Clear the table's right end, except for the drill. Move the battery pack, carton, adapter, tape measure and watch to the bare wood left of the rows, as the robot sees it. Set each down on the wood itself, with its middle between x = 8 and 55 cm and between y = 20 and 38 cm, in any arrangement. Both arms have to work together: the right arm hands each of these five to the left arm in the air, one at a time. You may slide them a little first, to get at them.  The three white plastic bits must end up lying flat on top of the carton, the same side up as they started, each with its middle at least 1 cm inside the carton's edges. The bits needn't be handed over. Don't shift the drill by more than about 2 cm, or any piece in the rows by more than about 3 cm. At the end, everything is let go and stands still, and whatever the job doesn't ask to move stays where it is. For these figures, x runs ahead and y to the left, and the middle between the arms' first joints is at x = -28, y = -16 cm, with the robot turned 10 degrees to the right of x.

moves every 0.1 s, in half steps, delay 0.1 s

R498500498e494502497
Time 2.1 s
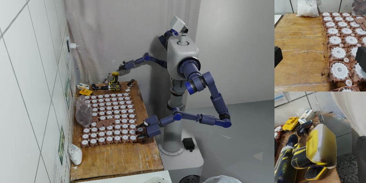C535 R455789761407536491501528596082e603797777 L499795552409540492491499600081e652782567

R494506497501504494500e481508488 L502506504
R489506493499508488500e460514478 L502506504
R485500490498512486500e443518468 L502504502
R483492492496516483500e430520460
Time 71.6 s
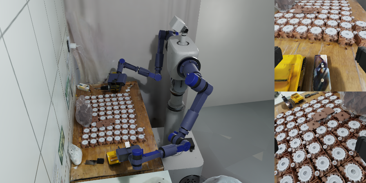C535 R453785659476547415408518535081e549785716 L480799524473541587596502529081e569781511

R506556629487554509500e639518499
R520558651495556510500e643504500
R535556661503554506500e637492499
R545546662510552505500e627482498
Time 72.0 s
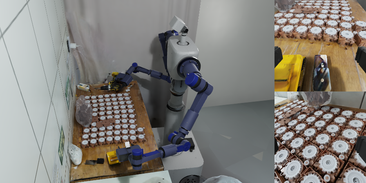C535 R454796688441538429428515568081e578788715 L480799524473541587596502529081e569781511

R552534653515546506500e615474499
R556522635518538504500e599472499
R552516608516528502500e576472500
R539506583514522504500e556478500
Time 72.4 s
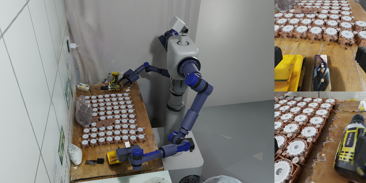C535 R464802718421541455452504588081e600784715 L480799524473541587596502529081e569781511

R525504547508512501500e534486500
R510502515e510496499
hold
hold
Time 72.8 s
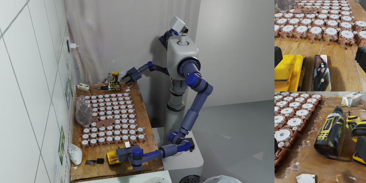C535 R468802727417542464460499591081e607781715 L480799524473541587596502529081e569781511

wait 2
R497510512e498504504
R491534545498506502500e490518519
R484556587498510504500e484532534
R481564617497514506500e475540546
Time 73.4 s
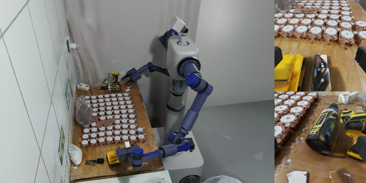C535 R467807734416541465462500592081e605783717 L480799524473541587596502529081e569781511

R483550621497516508500e475536542
R491530585498512504500e483522528
R496510536e493510511
R499500506
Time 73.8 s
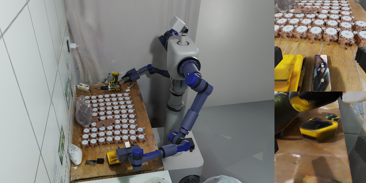C535 R465816754411538473471500596081e601789725 L480799524473541587596502529081e569781511

hold
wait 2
R492508495
R483514490
R479516490
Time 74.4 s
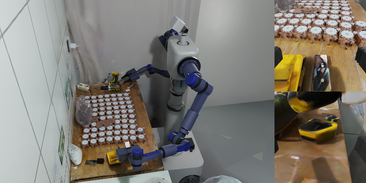C535 R463817753411537473471500596081e600790725 L480799524473541587596502529081e569781511

R487510493e502506514
R487506494e504508519
R479510494
R475510493
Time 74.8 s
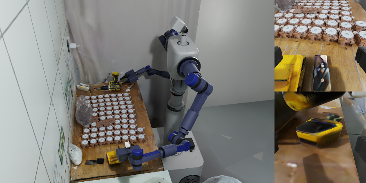C535 R460819752411537473471500596081e599791726 L480799524473541587596502529081e569781511

R484506496
R484506496
R479508494
R475510491e489508511
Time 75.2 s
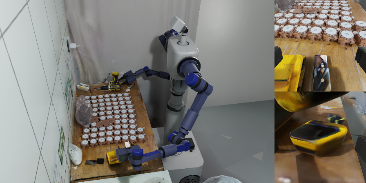C535 R455821751411537473471501596081e596792727 L480799524473541587596502529081e569781511

R483506494e495506511
R488504497
R484506496
R490506497500500500460
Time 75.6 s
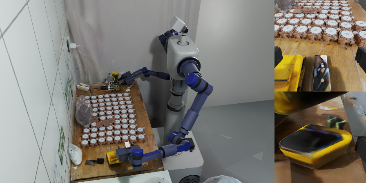C535 R451822750411537473471500596081e593793728 L480799524473541587596502529081e569781511

R496502498500500500460
R500500500500500500460
R500500500500500500460
R500500500500500500460
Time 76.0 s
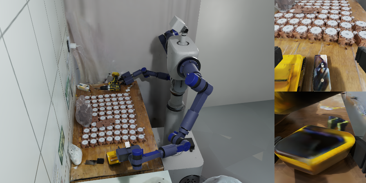C535 R451823749411537473471500596066e592793728 L480799524473541587596502529081e569781511

R500500500500500500460
R510494499
R522490500
R524490501
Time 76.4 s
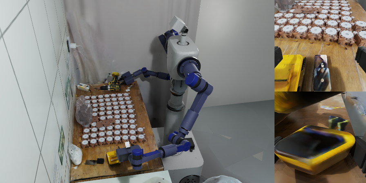C535 R452823749411537473471500596066e593793728 L480799524473541587596502529081e569781511

R522488500
R524488501
R524488503e529494509
R527456497e532490504
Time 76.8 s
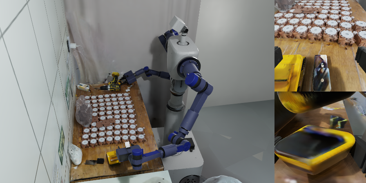C535 R457820749411537473471500596066e598791727 L480799524473541587596502529081e569781511

R533424494
R535414492
R535414492
R519454496
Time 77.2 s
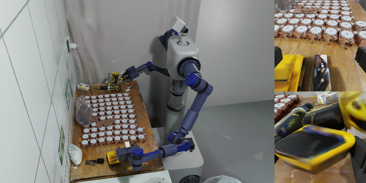C535 R464804748411537473471500596066e604789726 L480799524473541587596502529081e569781511

R504492500e511500509
Re509502511
hold
hold
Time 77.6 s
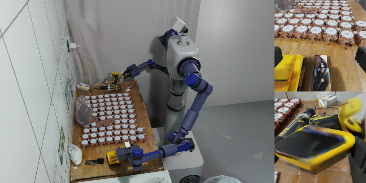C535 R466801748411538473471500596066e605788726 L480799524473541587596502529081e569781511

hold
R492498483494496501490e494504501
R471492434478486502490e471514505
R448478368458470501490e440526512
R438456310443452502490e410534516
